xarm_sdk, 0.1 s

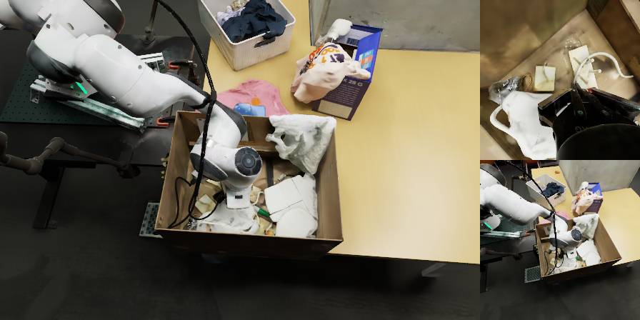R 533 -338 45, -21 15 -97, 57 82 1, 6. Camera 621 -731 1046, -5 46 -89, 99 10 0
arm.set_servo_cartesian([533.3, -338.1, 44.8, 179.7, -15.2, 145.1])
arm.set_gripper_position(55)

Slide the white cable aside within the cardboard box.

arm.set_servo_cartesian([533.2, -338.3, 44.8, 179.7, -15.2, 145.1])
arm.set_gripper_position(44)
